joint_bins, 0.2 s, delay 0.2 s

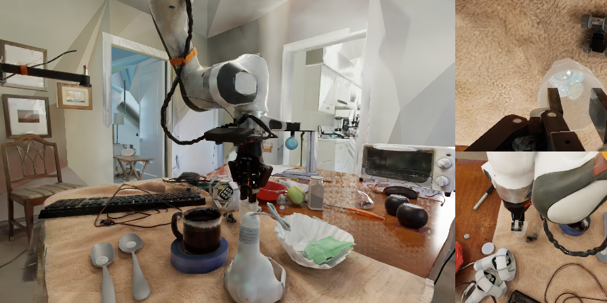R joints -8 22 5 -121 -5 144 1, 580 -28 76, 0 -1 -100, 0 100 -1, 23. Camera 159 -415 242, 66 74 -9, 75 -66 2

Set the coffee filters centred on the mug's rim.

127 123 128 128 129 124 126 70
